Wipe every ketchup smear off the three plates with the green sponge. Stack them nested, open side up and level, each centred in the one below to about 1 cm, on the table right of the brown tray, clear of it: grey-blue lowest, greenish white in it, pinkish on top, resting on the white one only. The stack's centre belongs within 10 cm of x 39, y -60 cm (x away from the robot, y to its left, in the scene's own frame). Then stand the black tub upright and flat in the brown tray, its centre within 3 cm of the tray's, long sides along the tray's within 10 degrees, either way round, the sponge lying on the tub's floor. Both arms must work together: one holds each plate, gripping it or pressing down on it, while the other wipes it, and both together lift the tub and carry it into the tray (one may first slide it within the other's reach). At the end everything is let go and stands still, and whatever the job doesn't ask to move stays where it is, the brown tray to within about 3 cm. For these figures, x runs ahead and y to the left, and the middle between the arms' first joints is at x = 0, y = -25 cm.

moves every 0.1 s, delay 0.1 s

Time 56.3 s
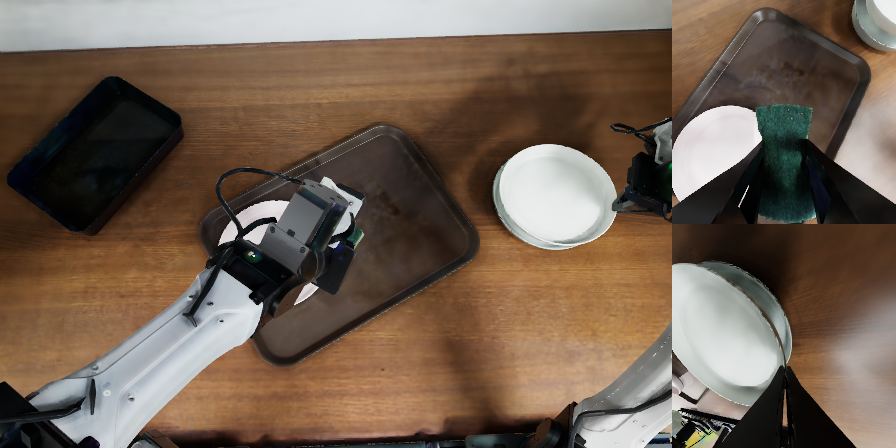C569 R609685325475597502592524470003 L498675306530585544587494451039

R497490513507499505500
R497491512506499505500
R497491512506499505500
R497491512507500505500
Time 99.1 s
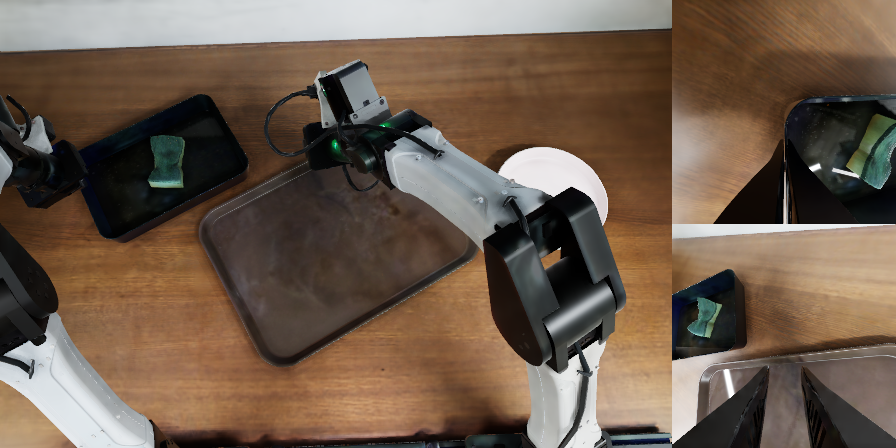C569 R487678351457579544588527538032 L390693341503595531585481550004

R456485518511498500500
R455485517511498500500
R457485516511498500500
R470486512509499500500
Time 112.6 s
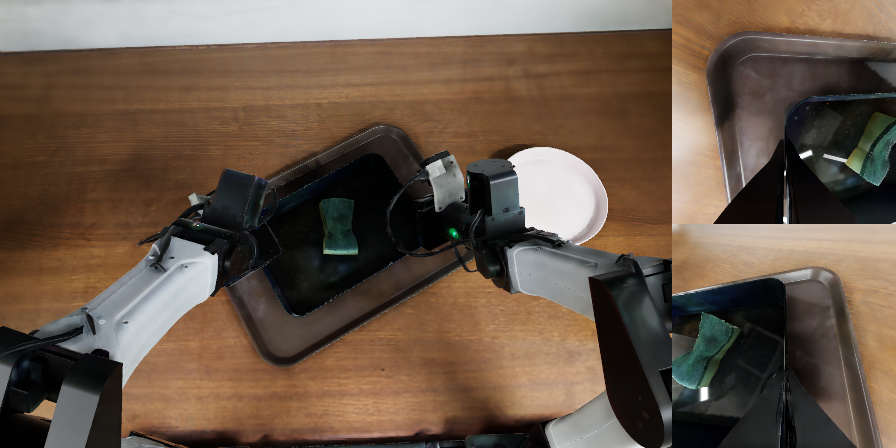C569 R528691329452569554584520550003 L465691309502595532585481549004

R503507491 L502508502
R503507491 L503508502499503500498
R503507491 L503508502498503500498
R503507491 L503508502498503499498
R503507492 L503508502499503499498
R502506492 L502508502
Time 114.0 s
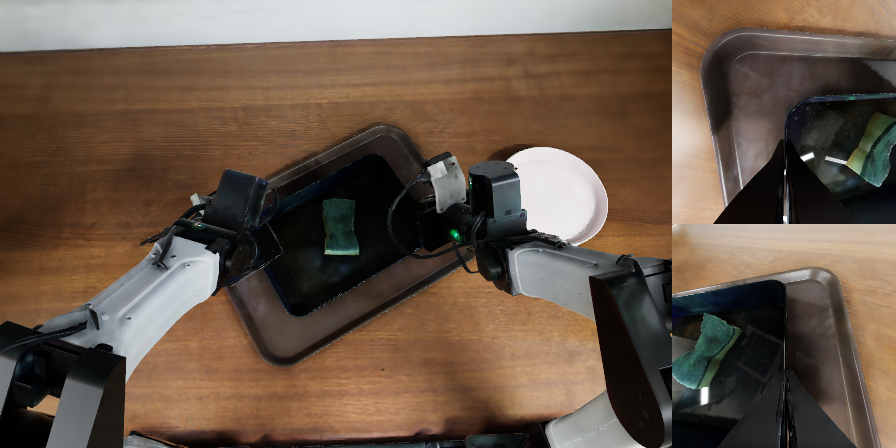C569 R529691329452568555585520550003 L466692309504595531585481548004

R501505493 L500503500
R500505493497499500498
R500505493497499500498
R500505493
R500505493
R499505493
R499505493
R499504494
R499503495498499500514 L500501499499501501514
R499502497498499500514 L500500499499501501514
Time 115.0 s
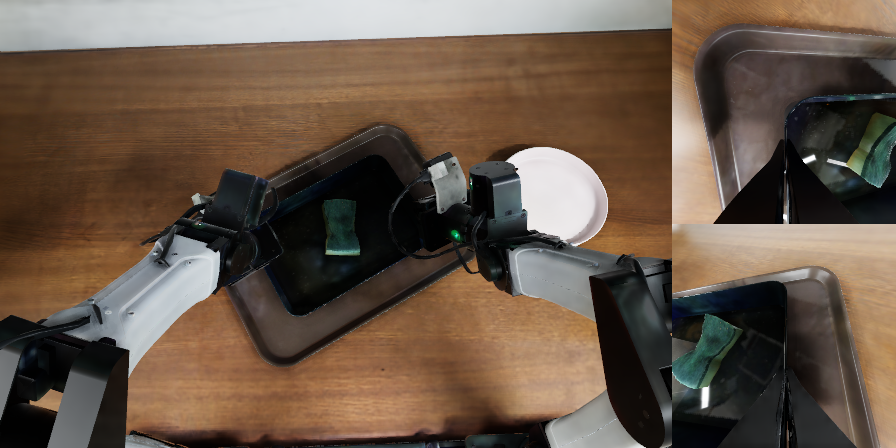C569 R529691329452568555585520550005 L466693310504595531586481547005

R499501498498500500526 L500499500500500501526
R499496504501501500517 L500497501500497499517
R500490506502501500508 L499491500500495499508
R501485508 L498486500500494498500
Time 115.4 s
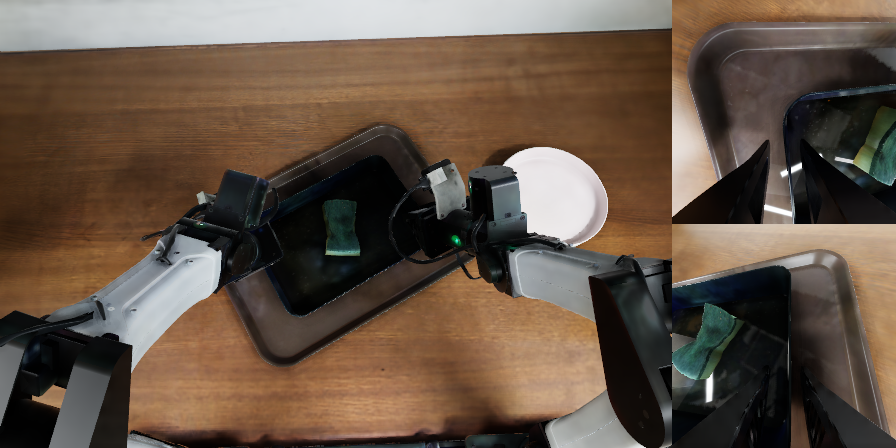C569 R529694326452571551584521550032 L466694309504596529589483542032

R502472510503501501500 L497473500501493498500
R504460513504501501500 L496459504503493497500
R506445518507502501509 L497443506507492496510
R506432524510502502509 L498435506508492496510
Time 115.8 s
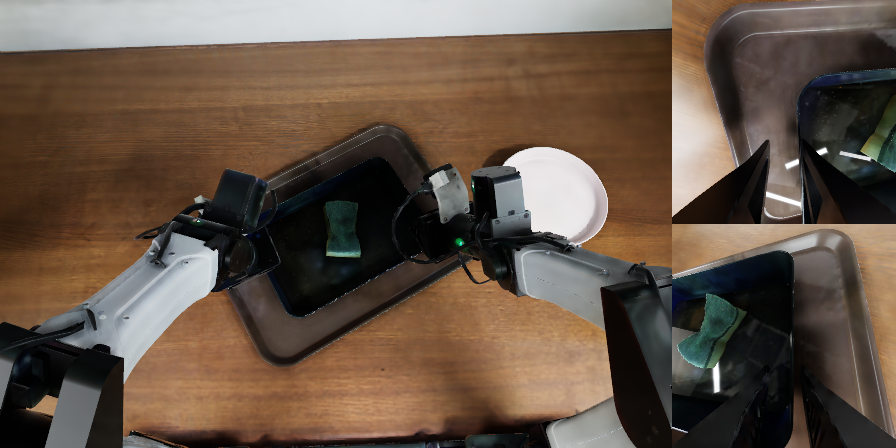C569 R531693322453576545584524549034 L465690305503597523590488542034

R507424525512501503509 L497434501508492496508
R509424522513501503505 L498436499507492496500
R507435518512501502500 L498446499507492496500
R505444517511501502500 L500456501507492496500
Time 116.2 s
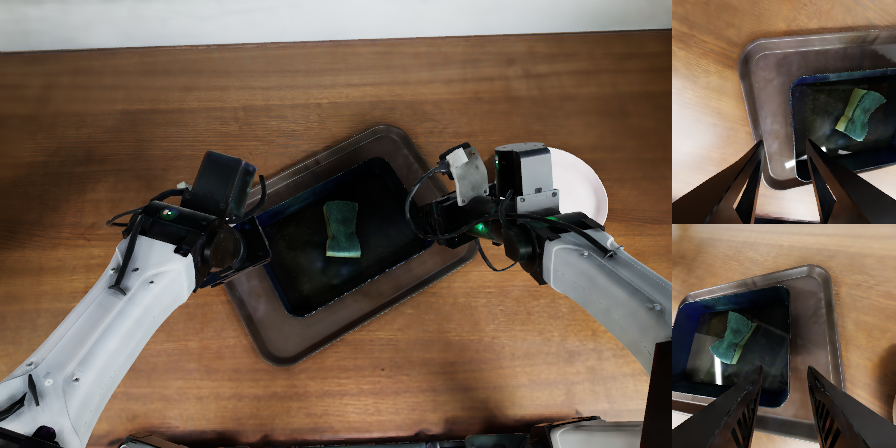C569 R534678324453575546584524548045 L464674302503597525590487541044

R502458516510501502500 L500470503506492496500
R501466517510501502500 L499478504505491497500
R500470515509501502500 L500482504504491497500
R500470516509501502500 L499483504504491497500
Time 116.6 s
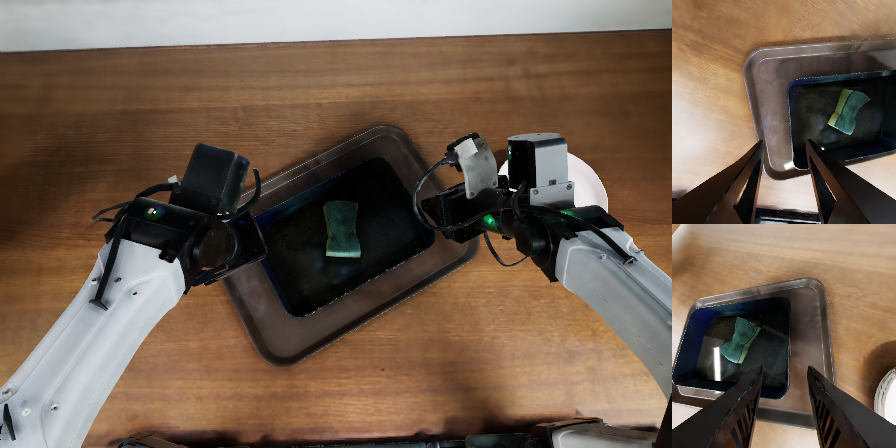C569 R535673324452574547584523549045 L464669302503596526590486541044

R500470516509502502500 L500483505505491497500
R500471516509502501500 L500484505505491497500
R500471515509502501500 L499484505505491497500
R500471516509502501500 L500483504505491497500
R500471516509502501500 L500484504505491497500
R500471516509502501500 L499484505505491497500
R500471516509502501500 L499484504505491497500
R500471515509502501500 L499483504505491497500
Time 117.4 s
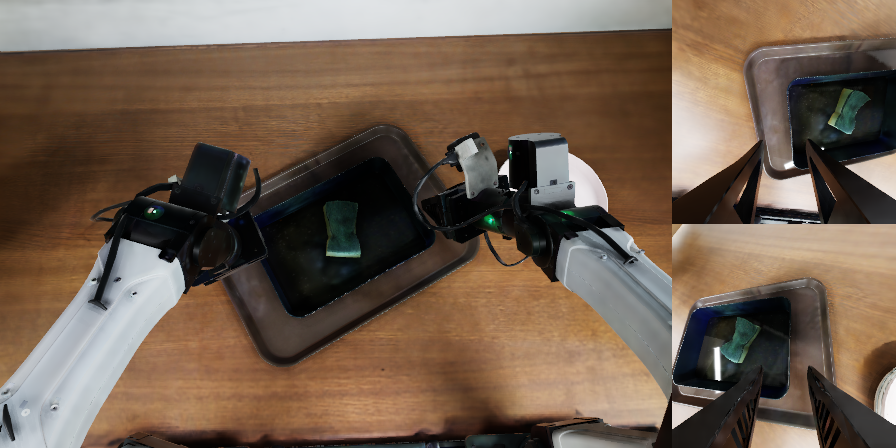C569 R535673324452574547584523549045 L464669302503596526590486541044

R500475513507502501500 L499484504505491497500
R501484509504502501500 L499484505505491497500
R501492506 L499484505505491497500
R501493505 L499484504505491497500
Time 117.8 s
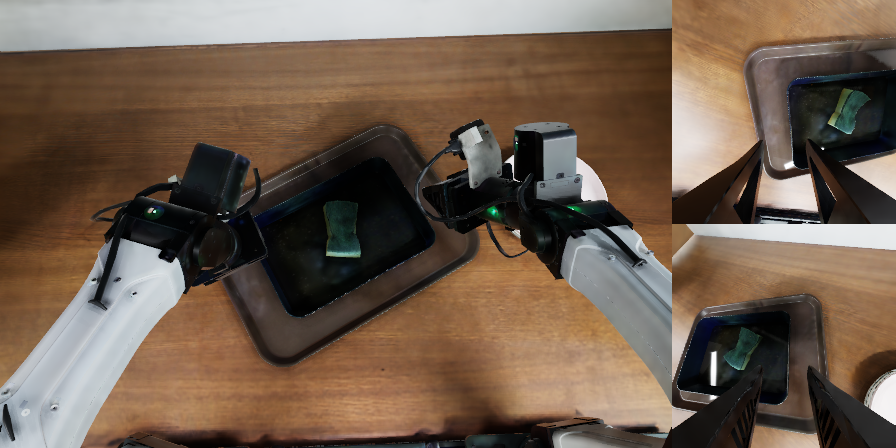C569 R535668327451571551584521551045 L464669302503596526590486541044

R501493505 L499483505505491497500
R501493505 L499484504505491497500
R501493505 L499484504505491497500
R501494505 L499484504505491497500
R501495504 L499484504505491497500
R501497502 L499484504505491497500
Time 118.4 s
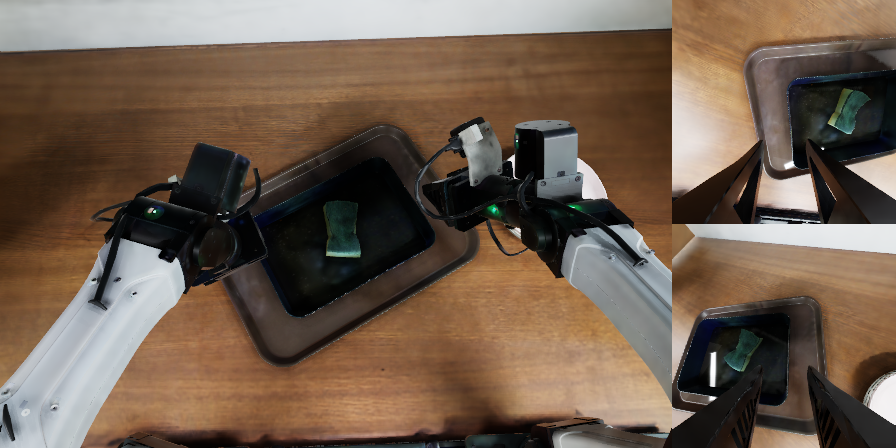C569 R535667327451570552584521551045 L464668302503596527590485541044

R501497502 L499485504504492497500
R501497502 L499490503502493498500
R501497502 L499496502501495499500
R501497502 L498499501500496499500
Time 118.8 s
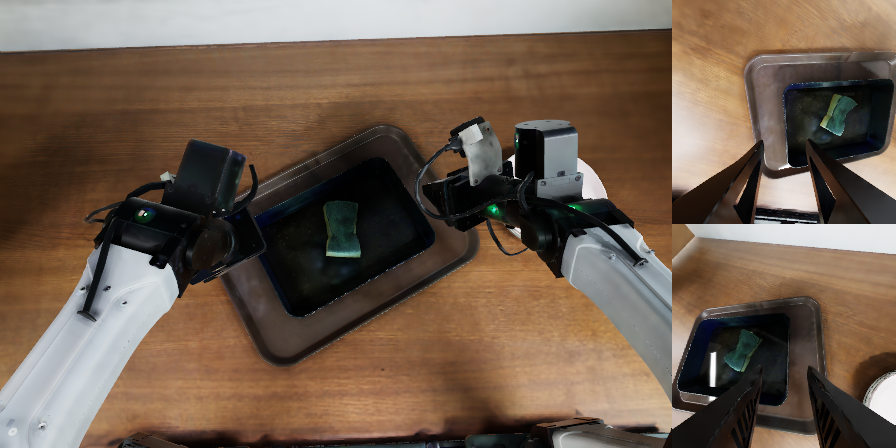C569 R535667327451570552584521551045 L464665303504595530588482544044

R501497502 L498499501500497499500
R501497502 L499499501500497500500
R501498501 L499499501500497500500
L498499501500497499500
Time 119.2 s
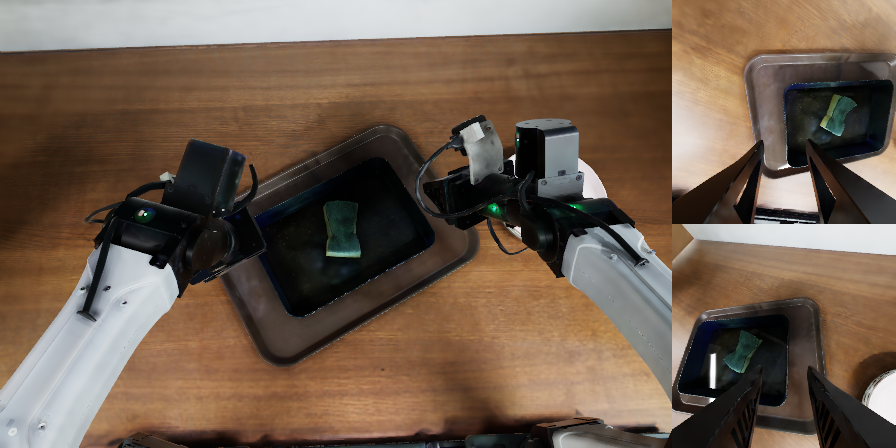C569 R535666328452570553584521550045 L464665303504595530588482544044

L498499501500497500500
L499499501500497500500
L499499501500497499500
L499499501500497499500
L499499501500497500500
L499499501500497500500
L499499501500497500500
L498499501500497500500
L498499501500497500500
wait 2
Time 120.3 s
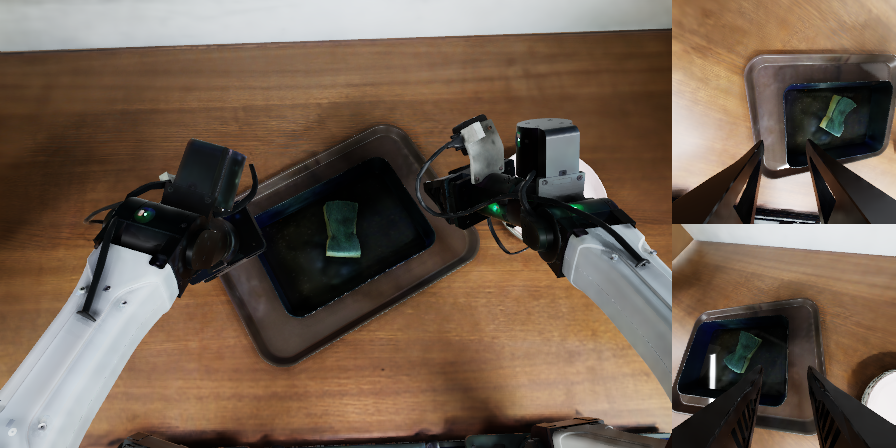C569 R535666328452570553584521549045 L464665303504595530588482545044

hold
hold
hold
hold
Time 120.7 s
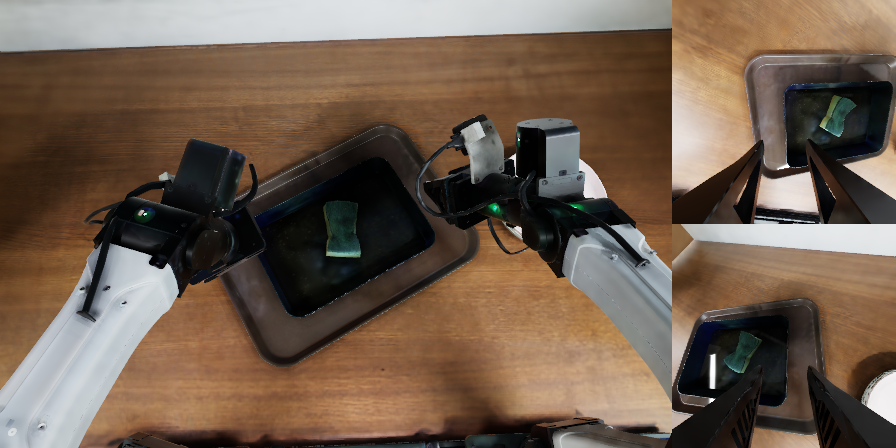C569 R535666328452570553584521549045 L464665303504595530587482545044

done
